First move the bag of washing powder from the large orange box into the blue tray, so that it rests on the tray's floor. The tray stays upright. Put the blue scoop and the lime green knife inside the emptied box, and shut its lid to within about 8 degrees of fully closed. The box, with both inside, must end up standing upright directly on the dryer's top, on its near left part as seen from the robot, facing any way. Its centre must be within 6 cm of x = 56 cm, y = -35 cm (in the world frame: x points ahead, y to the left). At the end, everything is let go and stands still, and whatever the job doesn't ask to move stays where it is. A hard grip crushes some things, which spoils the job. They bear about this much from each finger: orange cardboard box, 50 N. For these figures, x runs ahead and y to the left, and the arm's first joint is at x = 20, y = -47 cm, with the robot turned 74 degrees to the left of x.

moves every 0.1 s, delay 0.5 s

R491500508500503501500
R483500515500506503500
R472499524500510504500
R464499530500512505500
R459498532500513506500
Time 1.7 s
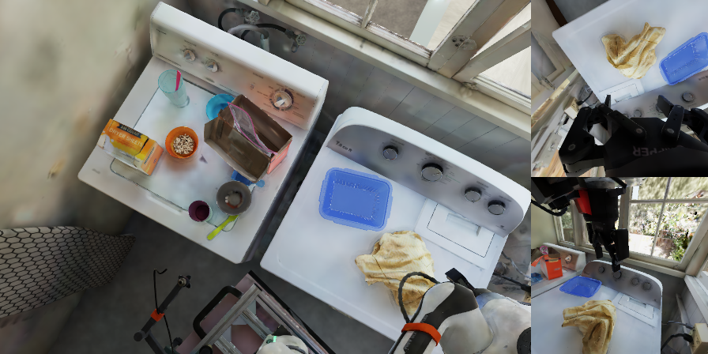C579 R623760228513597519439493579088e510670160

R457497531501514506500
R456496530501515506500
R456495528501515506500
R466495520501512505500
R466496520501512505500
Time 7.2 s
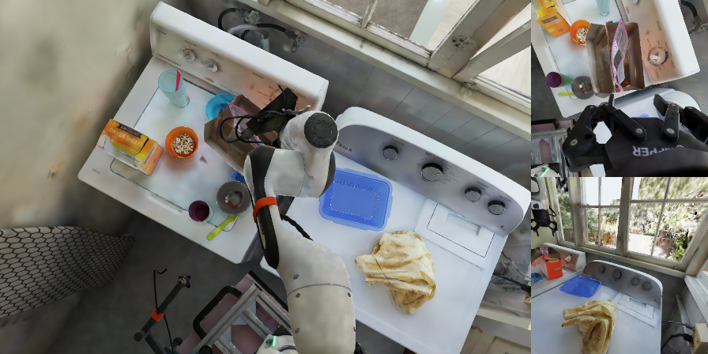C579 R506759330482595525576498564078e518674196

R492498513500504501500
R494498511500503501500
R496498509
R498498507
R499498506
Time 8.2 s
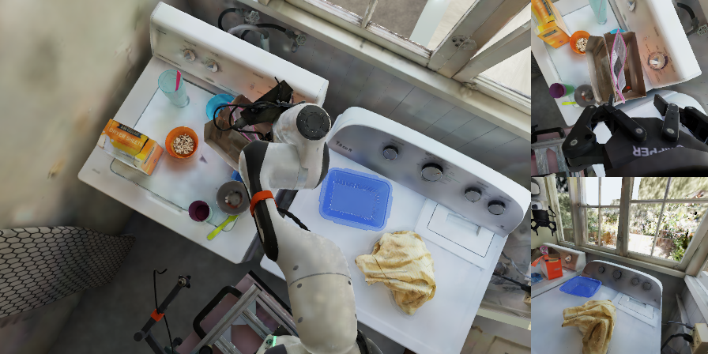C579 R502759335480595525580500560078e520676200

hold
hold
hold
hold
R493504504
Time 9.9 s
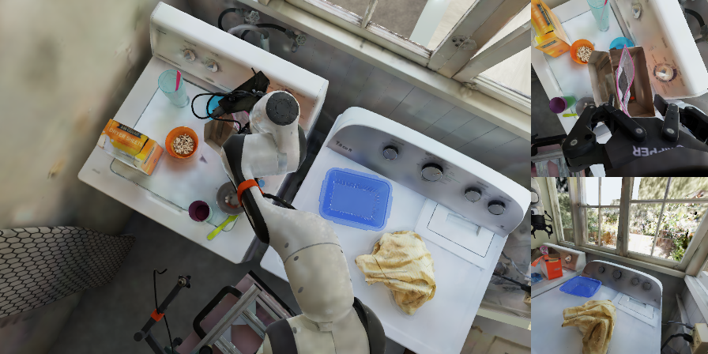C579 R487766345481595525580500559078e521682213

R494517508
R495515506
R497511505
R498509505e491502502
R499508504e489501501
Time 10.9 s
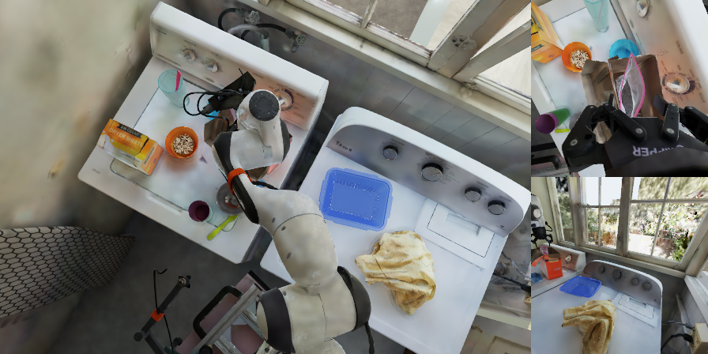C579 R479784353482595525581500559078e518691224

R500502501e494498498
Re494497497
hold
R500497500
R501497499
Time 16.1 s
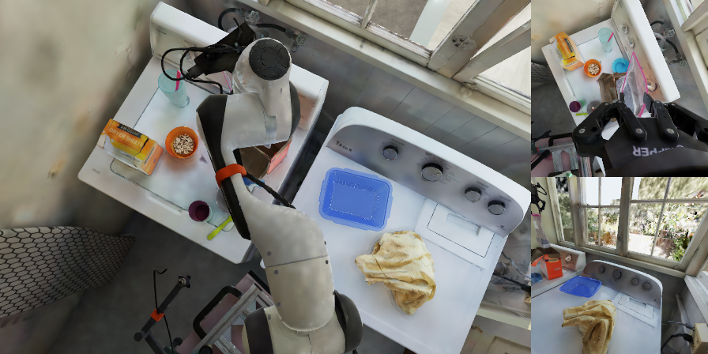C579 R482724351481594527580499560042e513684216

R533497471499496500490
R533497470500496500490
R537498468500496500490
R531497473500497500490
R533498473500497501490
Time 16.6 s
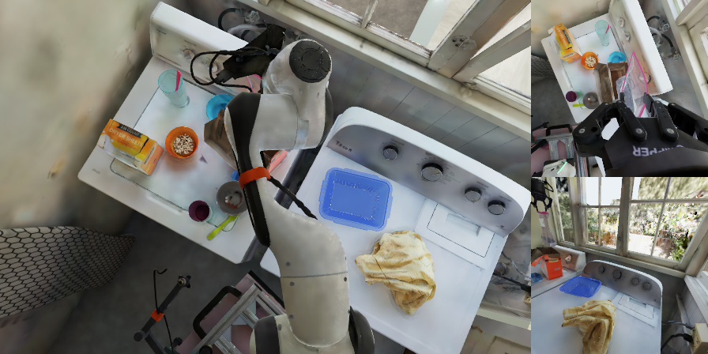C579 R497720346480595526578500563042e516681211

R533500473500497501490
R537502471500496501490
R530501476501497500490
R531503475501497500490
R531505475501496501490
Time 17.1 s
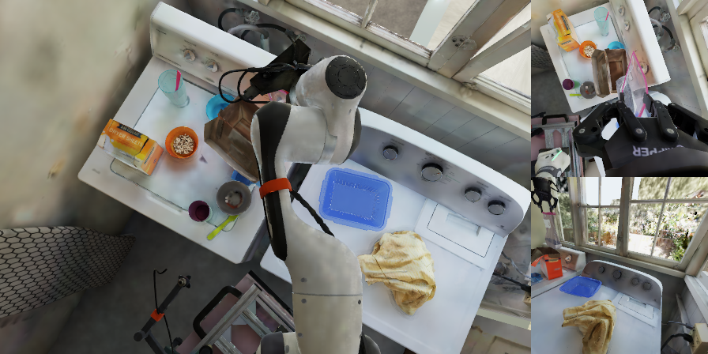C579 R510721338479595524575500566042e518677203

R535507473501496501490
R529505479501497501490
R529508479502497500490
R529511479502497500490
R531515478502497500490
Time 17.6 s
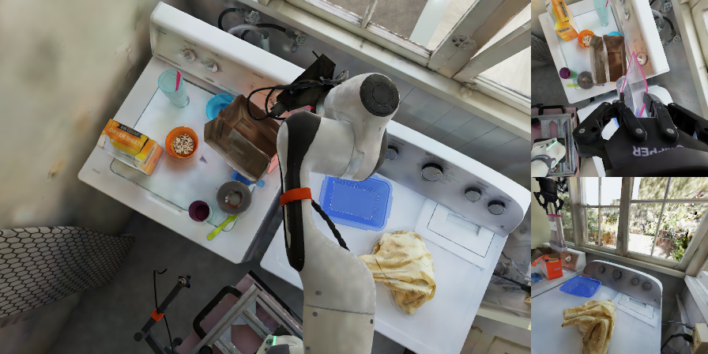C579 R523724330478595523573500568042e520674197

R525511481502497501490
R526513482502498501490
R525516482502497501490
R528520481502497500490
R522515484502498500490
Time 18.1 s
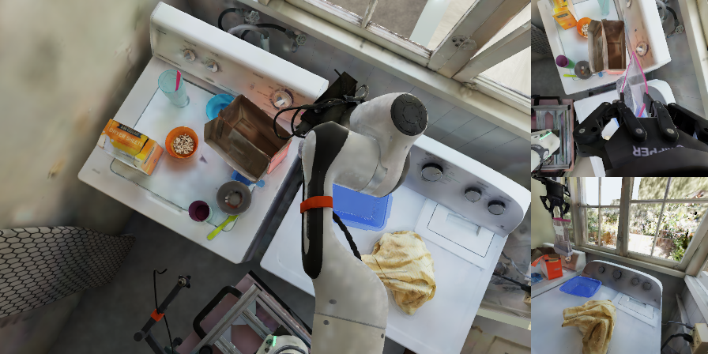C579 R535729323478595521571501571042e520673192

R522518484
R522520484502498500490
R524524483502497500490
R519519486502498501490
R520520486502498501490
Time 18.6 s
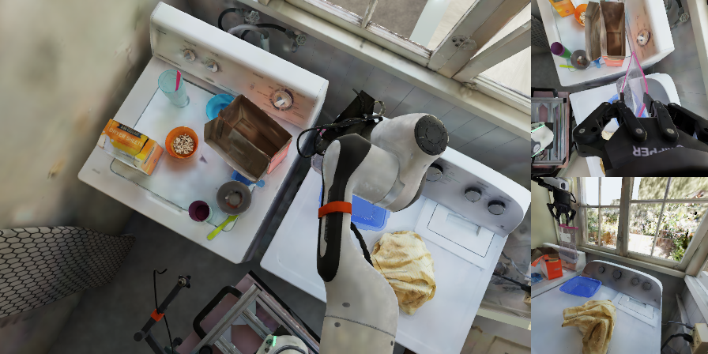C579 R546738316477595520569501573042e521672189

R521521487502498501490
R524525486502498500490
R519519489
R519519490
R516516493502498500490
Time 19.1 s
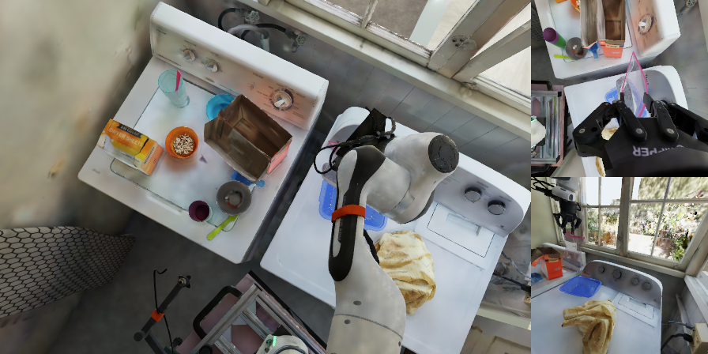C579 R555749310476595520567501574042e522672188

R516515494502498500490
R515514496502498500490
R514511498
R510506500
R508504501
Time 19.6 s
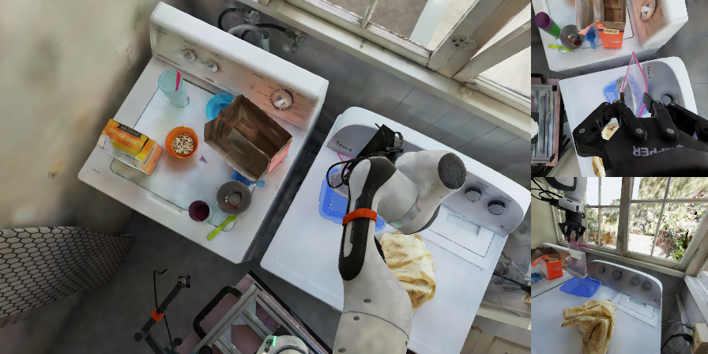C579 R562758305476595520567501574042e523672187

R507502502
R507502502
R508502502502498501490
R508503502
R509503502
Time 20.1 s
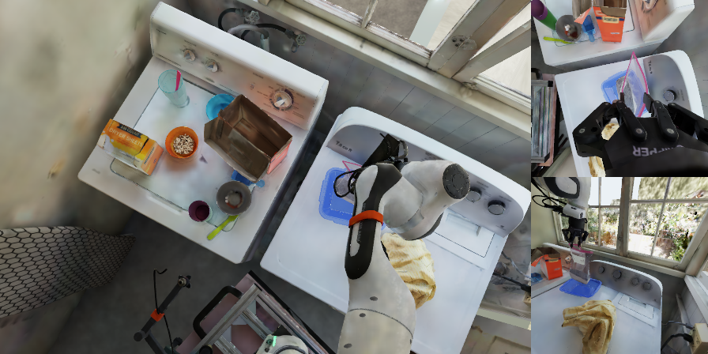C579 R567765302476595520566501575042e524672187

R507501503
R505499504
R503496505
R502495506
R502495505
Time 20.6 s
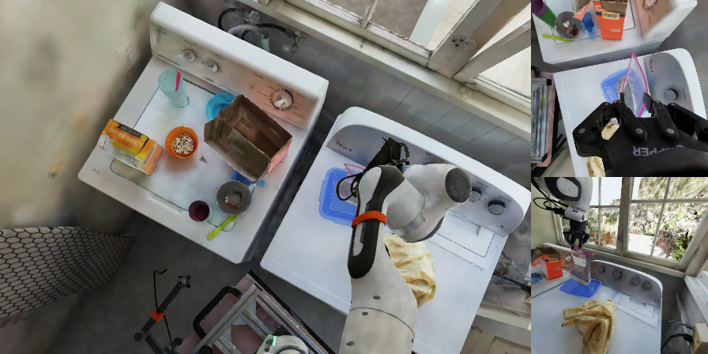C579 R569768300475595520565501576042e525672188

R502495504
R502496504
R502498503
hold
hold
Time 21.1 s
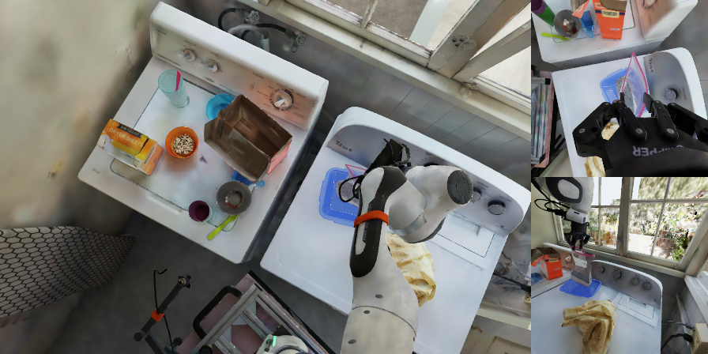C579 R570769300475595521565500576042e525672188

hold
hold
R498500499
R498499498
R498498498
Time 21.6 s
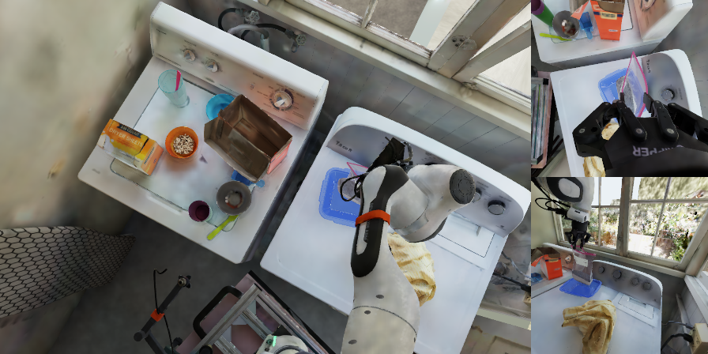C579 R570767302475594522565499576042e526672188

R498498498
R499499499
hold
hold
hold
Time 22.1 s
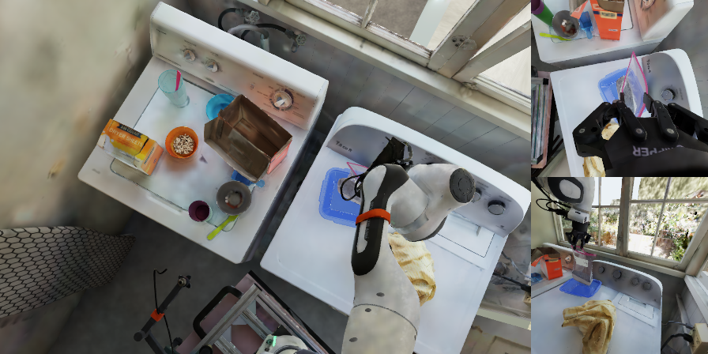C579 R570768302475594521565500576042e526673189

R500508499
R500517499
R500529499
R500539500
R501534501
R502533501
R502529501
R502523501
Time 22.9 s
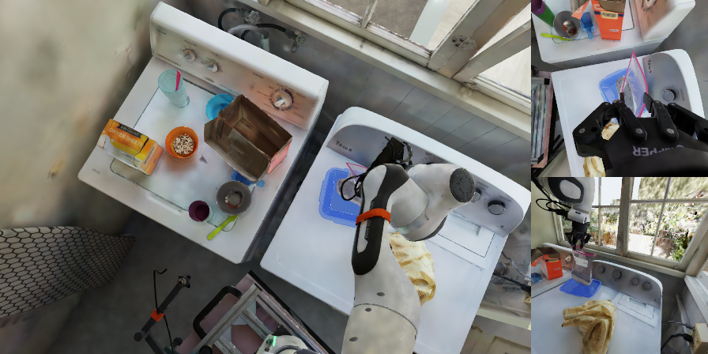C579 R570769301474594521564501577042e526673190

R502521501
R502519501
R501518501
R501515501
R501514501
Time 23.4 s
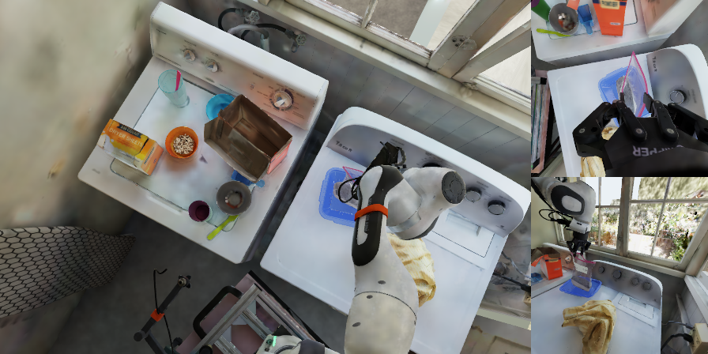C579 R570779301473594520564502577042e528674193

R501514501
R502514500
R502515500
R502513500
R501510500
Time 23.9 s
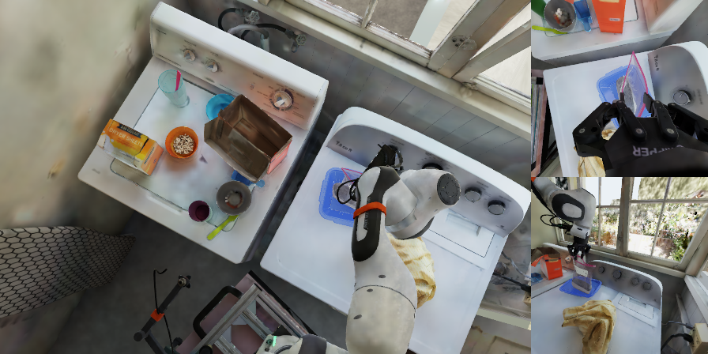C579 R570785301473594520564502577042e529675195

R501507500501500498529
R501505500501500498529
R501505500501500498529
R501505500501500498521
R501505499501500498512
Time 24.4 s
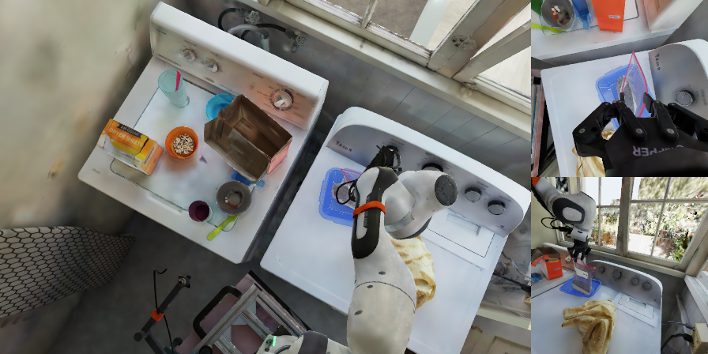C579 R570788301473594520564502577042e529675196

R500505498
R499504498
R499502498
hold
hold
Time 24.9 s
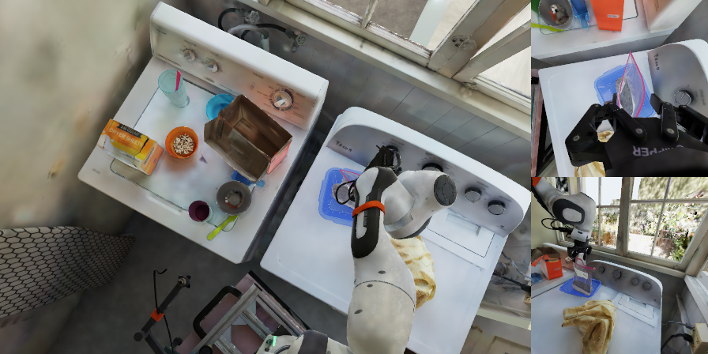C579 R570788302474594521564501577069e529676196

hold
hold
hold
hold
hold
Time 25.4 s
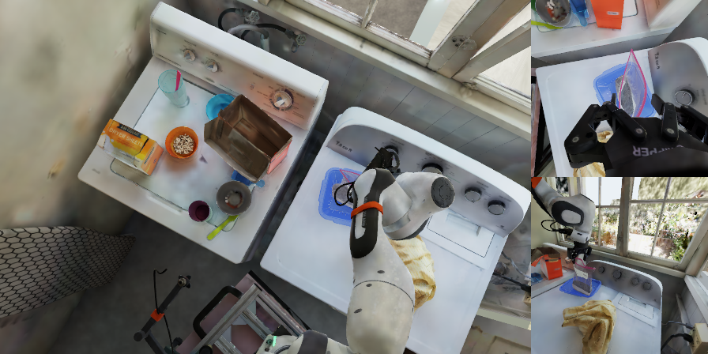C579 R570789302475595521564500577070e529676196

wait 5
R500489499
R500478499
R496460499
R491446497
R478451495499500503494
R467461493500500504494
R461476492500500504500
R454491490501500505495
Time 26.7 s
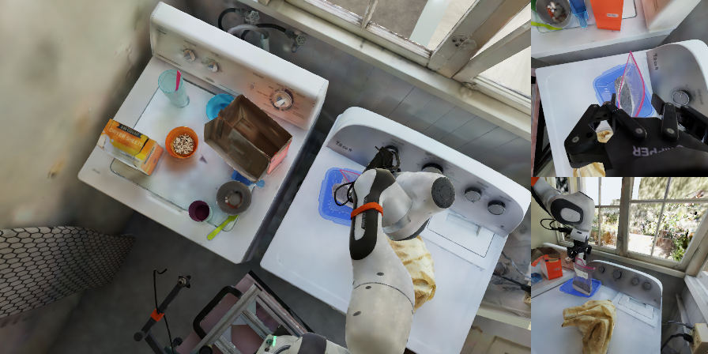C579 R570787302475594522564499577070e528675195

R450499490501500506495
R448503489502501507500
R462503492502501505500
R463503493502501504494
R461502494503501504494
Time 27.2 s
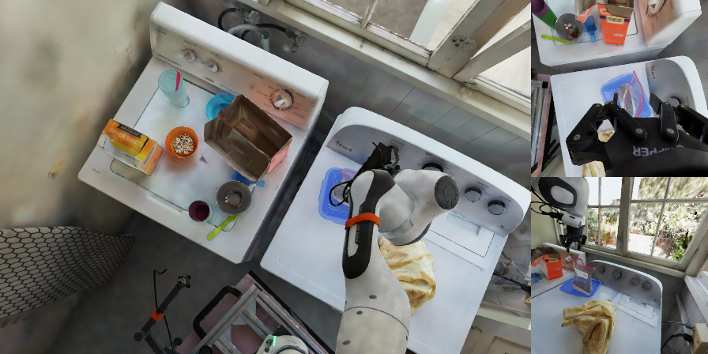C579 R562772301473593524562498578063e524672186

R455502494504501504500
R464501495503501503500
R463502495503500503495
R462503495504500504495
R457505495505500505500
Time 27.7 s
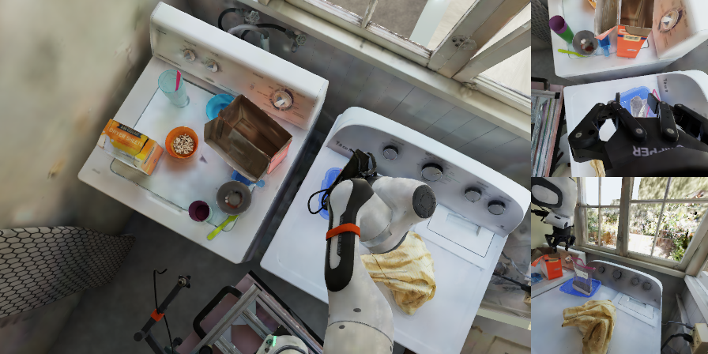C579 R545773298466591525561501579055e519670180

R466504496504500504500
R466509497504500504492
R465514499505500506492
R461519501506499507495
R470516501505499505500
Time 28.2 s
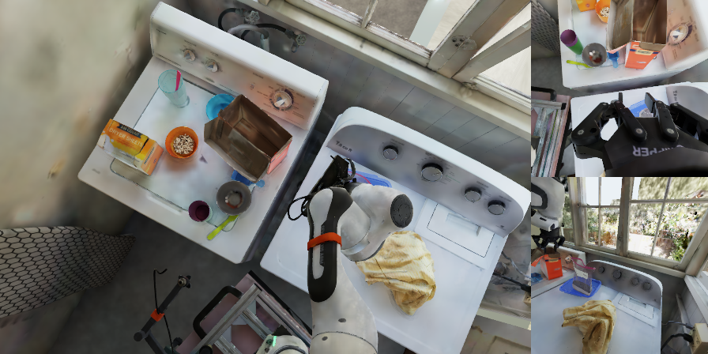C579 R530774296461588528561502579048e516670175

R474522504505499505500
R476528508506499506500
R475536511507498508500
R482532511505498506500
R487537514504498506500
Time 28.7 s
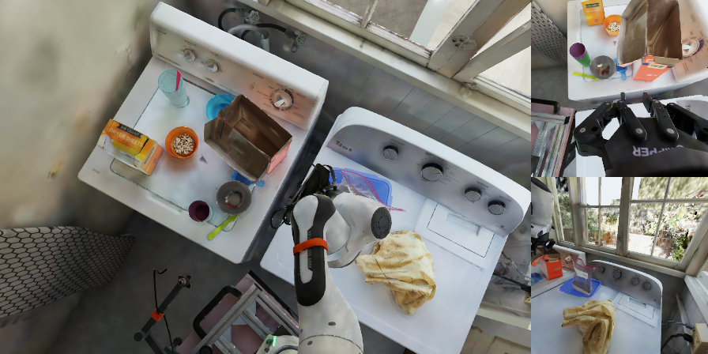C579 R516778294454583532560502580040e515669173

R490540517505498507500
R490545520506498508500
R494537520505499506500
R495539522504498507500
R494540525505498508500
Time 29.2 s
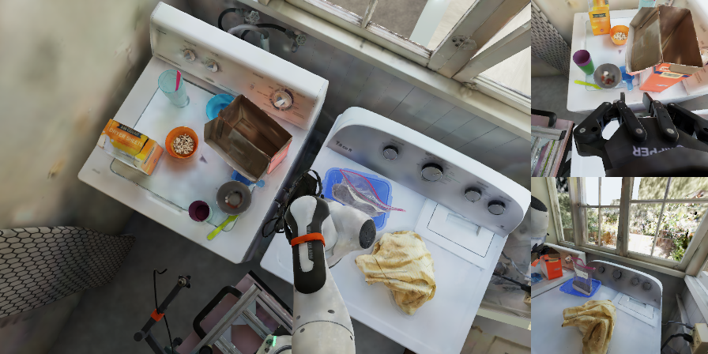C579 R507788294446576537558501581040e515670178

R492543527506497510500
R494536524505498508500
R496536524505498508500
R497532524505498508500
R497528523505498508500
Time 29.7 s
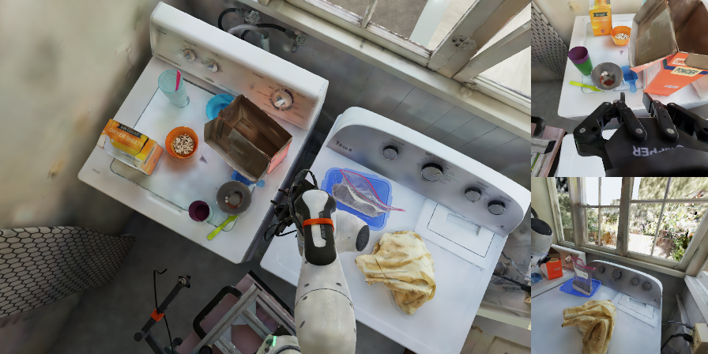C579 R503801296441569541557500582040e518673191

R498526521505499508500
R499523520504499507500
R499517518504500506500
R499513517503500505500
R499510516503500505500
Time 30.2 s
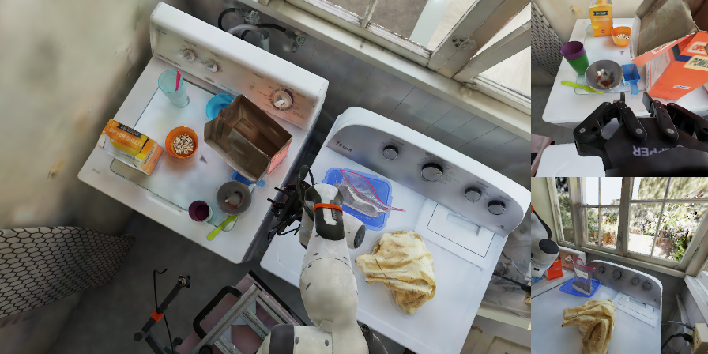C579 R501814299435563542554500584040e521678205

R499509515503500505500
R499510514503500505500
R499511514503500505500
R500511513503500505500
R500508513502500505500
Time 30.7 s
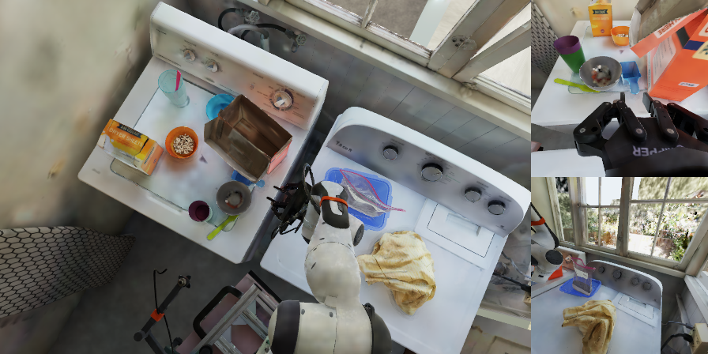C579 R500821302431558543553500584040e524683214

R500505512502500504500
R500503512502501504500
R500501511502501503500
R500500511501501503500
R500501509
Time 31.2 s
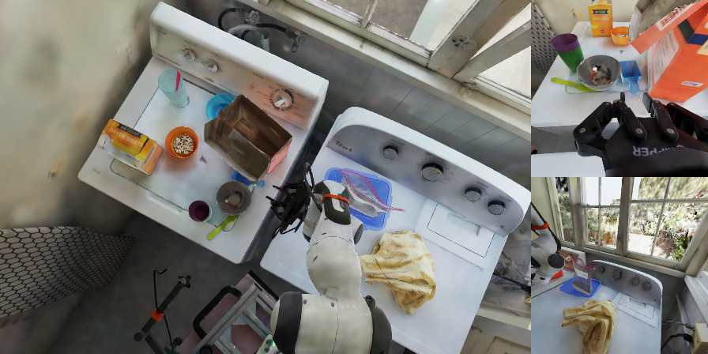C579 R500824303430556544553499585040e525686217

R500502506
R499502503
hold
hold
hold
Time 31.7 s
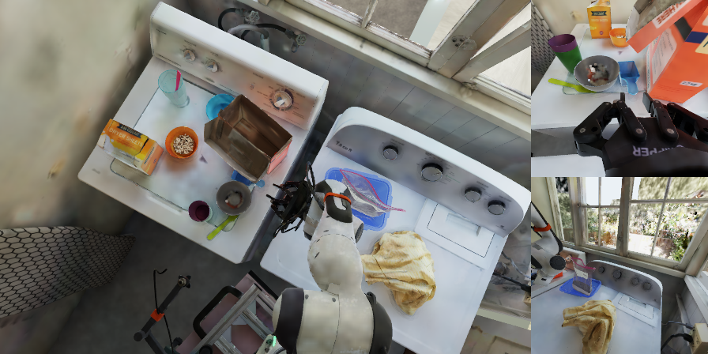C579 R500825305429554545553499585040e526687218

R500498499
R500498499
R501498499
R501498499
R501498499
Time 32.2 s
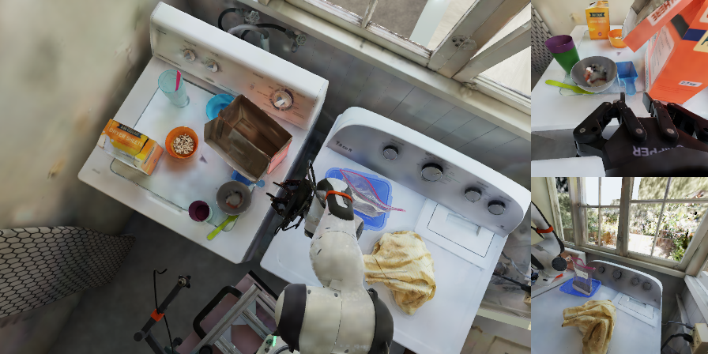C579 R500826306428553545553500585040e527689220

R501498499
R501498499
R497504503501497502500
R492509507502494503500
R486517512503491505500
R483525514503489505500
R485527512502491504500
R485528510501493503500
R485524509501494501500
R485520507501495501500
R486516507501495500500
R488514505501496500500
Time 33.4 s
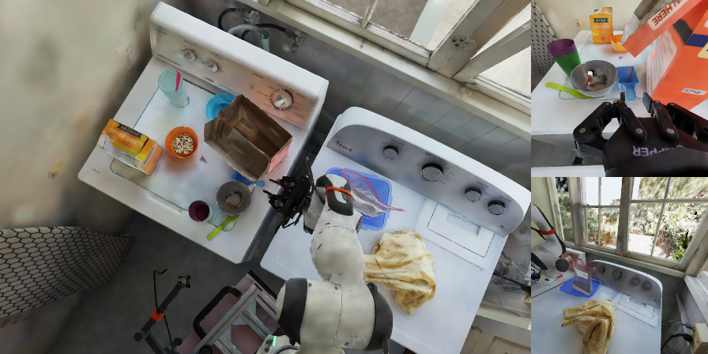C579 R497825309425549543550500587040e528691222

R489514504501497500500
R489514503501497499500
R489514504
R489514504
R491513504
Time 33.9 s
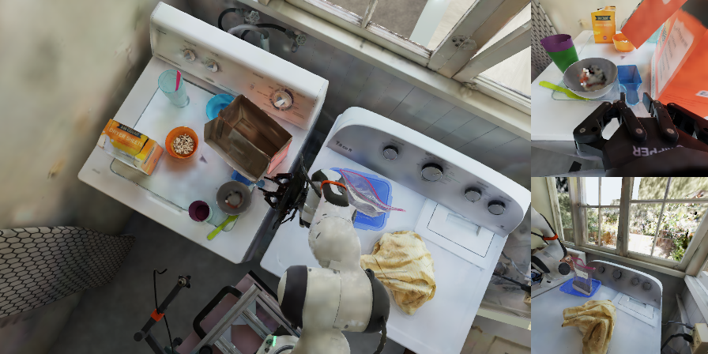C579 R492831312421547540546501589040e529697229

R494513503
R496512502
R497511502
R497511501
R497511501
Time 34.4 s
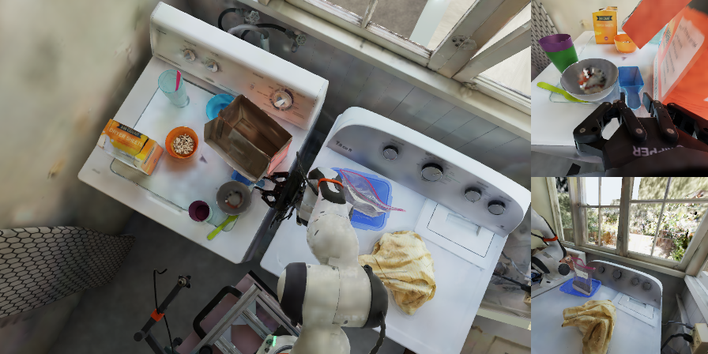C579 R489833313420546539544501590040e529699230

R498511501
R498508501
R500505501
R501501501
R502499501
R502498500
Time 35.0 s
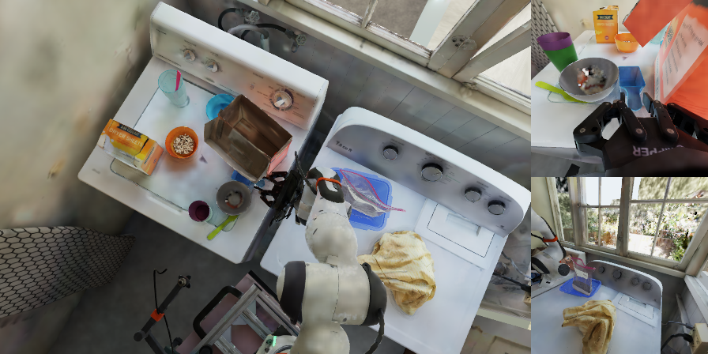C579 R488834314420546539544500590040e528700231

R502498499
R501498499
R500498498
R499498498
R499498498
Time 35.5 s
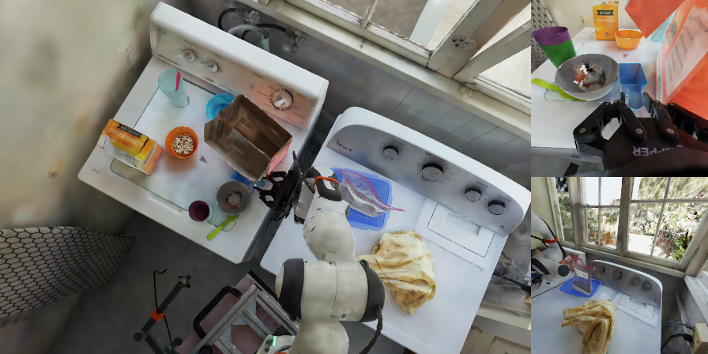C579 R487836314421547538543500590040e528701232

R499498498
R500498499
R500498499
R500498499
R500498499499500500460
R500498499499500501460
R500498499499500501463
R500498498499500501472
R499498498499500501479
R499498498499500501479
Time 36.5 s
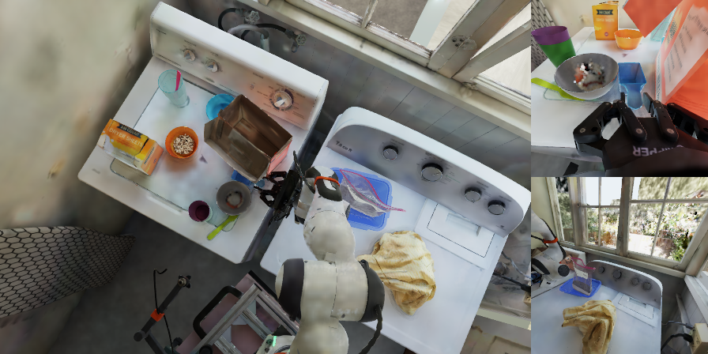C579 R488836314421547539543499590038e528701232

R499499498499500500479
R499499499
hold
hold
hold
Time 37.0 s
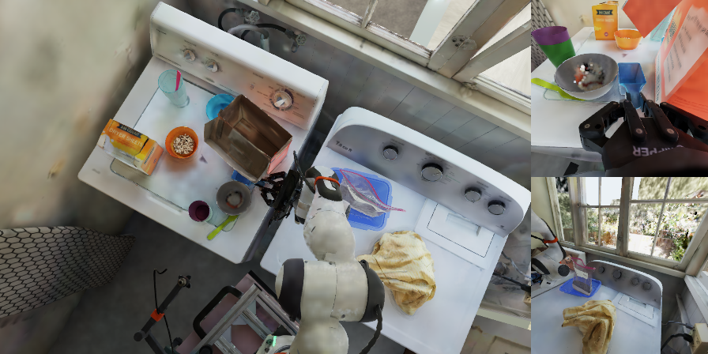C579 R488836314421547539544499590021e528701232

R507494499500503500490
R514487499500506500490
R524480491501512500490
R532475485501518501490
R529478483502516500490
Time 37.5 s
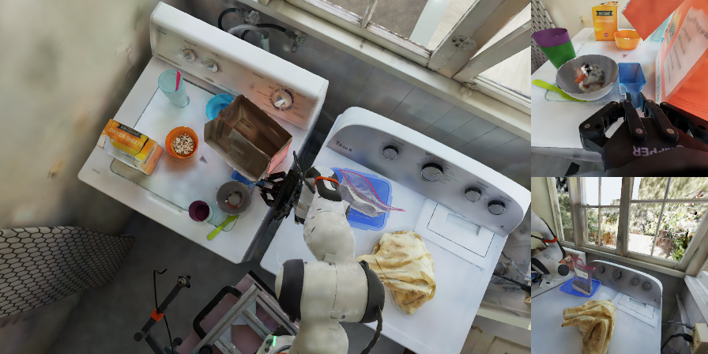C579 R488836314421547539544500590020e528700231

R533480477499512495490
R535482473497509490490
R531484477496507489490
R532482476493503486490
R533481473489500483490
R526486479491499486490
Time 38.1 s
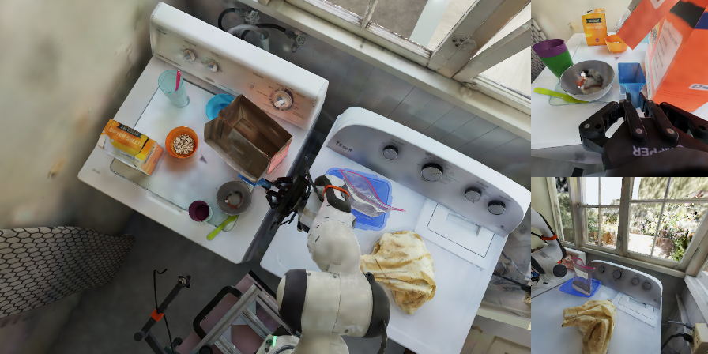C579 R495830311426547548556502583020e528694226

R526477483493495484490
R528471484494491482490
R530461489498486480490
R531450496502483480490
R529444500505481482490
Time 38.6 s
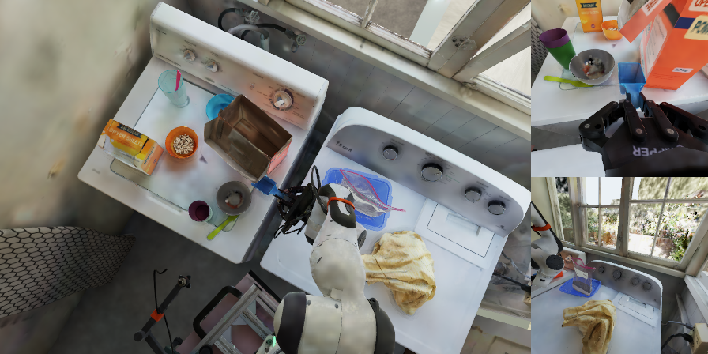C579 R507825301436561547560501580020e526685215

R528443501506480482490
R527444502506480483490
R525444502505479484490
R522444506505478485490
R520445509505478485490
